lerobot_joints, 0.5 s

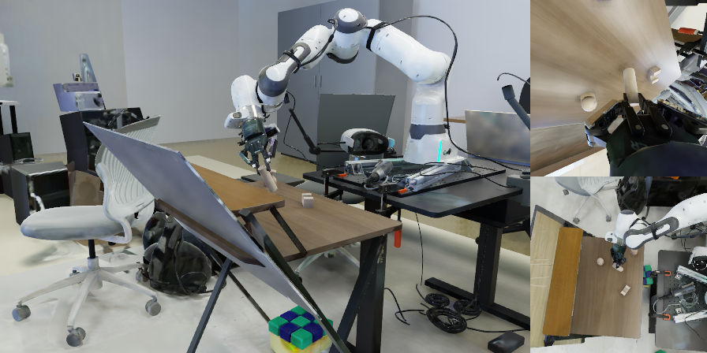R joints -69 60 52 -102 -12 132 -59, 611 -122 96, 9 60 -80, -65 64 41, 29. Camera 1327 1075 391, -50 -83 -22, -86 52 0
{"j1.pos": -68.7, "j2.pos": 59.6, "j3.pos": 52.3, "j4.pos": -101.7, "j5.pos": -12.0, "j6.pos": 132.1, "j7.pos": -59.3, "grip.pos": 33}

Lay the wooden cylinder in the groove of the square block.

{"j1.pos": -46.8, "j2.pos": 51.6, "j3.pos": 39.1, "j4.pos": -94.0, "j5.pos": -7.1, "j6.pos": 114.4, "j7.pos": -13.8, "grip.pos": 0}
